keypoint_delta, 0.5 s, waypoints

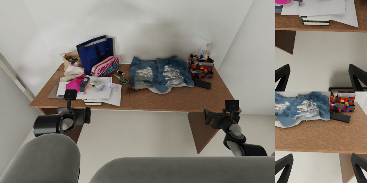R 367 527 391, -1 34 94, 100 0 1, 89. L -269 520 373, -1 72 69, 100 1 0, 89. Base. Camera 687, 0 71 70, 100 0 0

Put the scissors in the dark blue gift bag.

R500498501500505497500503499 L499500500501499500501500500 B524495498
